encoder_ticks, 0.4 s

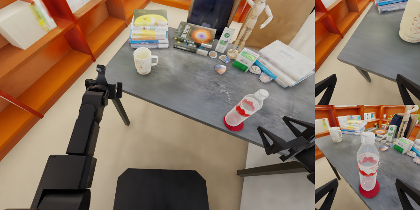R joints 42 43 -11 -114 -37 12 -2, 382 -329 178, 90 35 -27, 36 -93 0, 96. L joints 6 -8 0 86 1 -1 -35, 606 264 73, 84 6 -54, -1 -99 -13, 99. Torso joints 40. Base. Camera 215 27 584, 49 1 -87, 3 -100 0
2530,2536,1918,750,1623,2187,2026,96,2111,1953,2045,3028,2058,2038,1655,99,40,0,0,2048

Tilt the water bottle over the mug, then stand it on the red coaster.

done
